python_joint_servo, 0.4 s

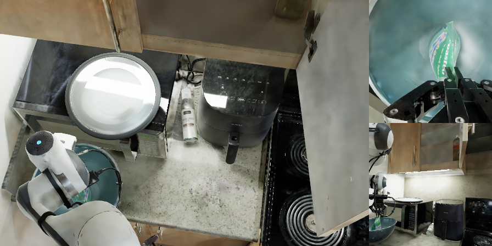R joints 9 20 29 -110 -12 126 5, 498 365 178, -1 0 -100, -63 77 1, 6. Camera 162 -20 1532, 38 3 -92, 9 -100 0
arm.servo_j([0.154, 0.345, 0.515, -1.912, -0.208, 2.206, 0.092])
arm.gripper.move(0.006)

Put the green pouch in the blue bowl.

arm.servo_j([0.153, 0.340, 0.514, -1.917, -0.206, 2.204, 0.089])
arm.gripper.move(0.000)
